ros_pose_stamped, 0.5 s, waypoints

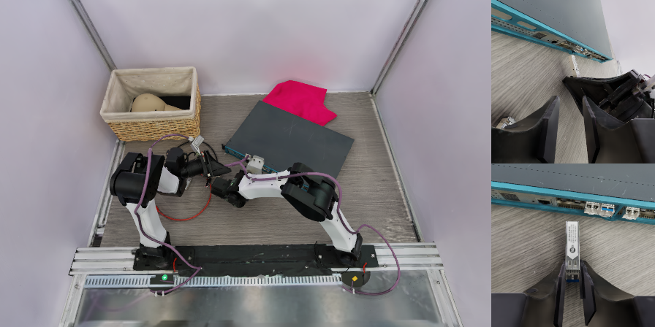R 284 -8 20, 78 -36 -52, -40 -91 3, 13. L 313 98 68, 39 -91 -16, -40 -32 86, 25. Camera -174 6 951, 50 2 -87, -1 -100 -3
right_pose: {position: {x: 0.2845, y: -0.0080, z: 0.0197}, orientation: {x: 0.854, y: -0.173, z: 0.478, w: 0.113}}
right_gripper: {position: 0.0127}
left_pose: {position: {x: 0.3135, y: 0.0977, z: 0.0678}, orientation: {x: 0.760, y: -0.042, z: 0.287, w: 0.581}}
left_gripper: {position: 0.0246}

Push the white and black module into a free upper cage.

right_pose: {position: {x: 0.2873, y: -0.0062, z: 0.0323}, orientation: {x: 0.851, y: -0.185, z: 0.482, w: 0.097}}
right_gripper: {position: 0.0000}
left_pose: {position: {x: 0.3106, y: 0.0985, z: 0.0703}, orientation: {x: 0.752, y: -0.048, z: 0.291, w: 0.590}}
left_gripper: {position: 0.0258}
